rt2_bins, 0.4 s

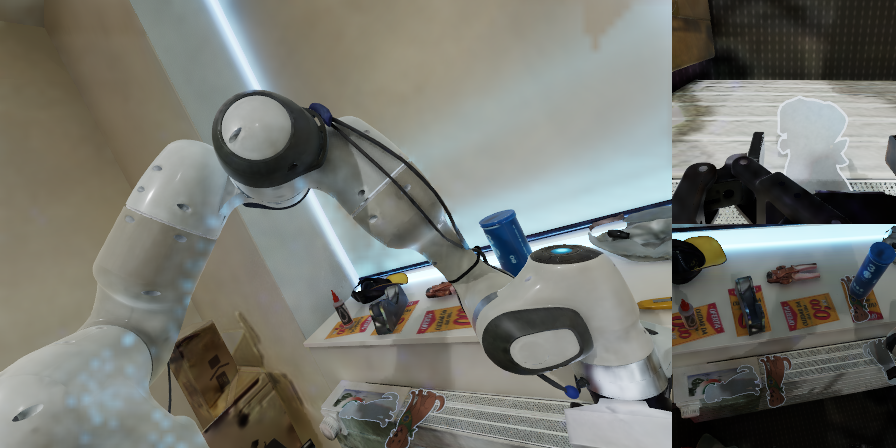R 440 -351 -117, 0 0 -100, -13 99 1, 88. Camera 44 -459 400, 64 77 -4, 67 -59 -45

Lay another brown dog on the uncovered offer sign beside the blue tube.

0 129 126 102 128 128 130 27
